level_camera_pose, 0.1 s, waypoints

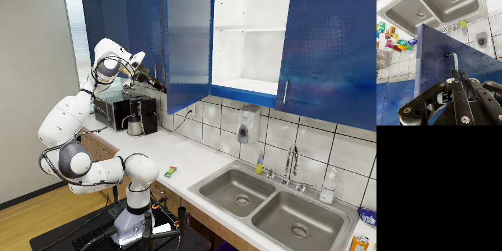R -105 223 1074, 77 61 18, -23 1 97, 5. Camera 1081, 0 35 94, 100 0 0
R474556518577561518477501597005

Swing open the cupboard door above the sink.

R468556524578561516479500598000
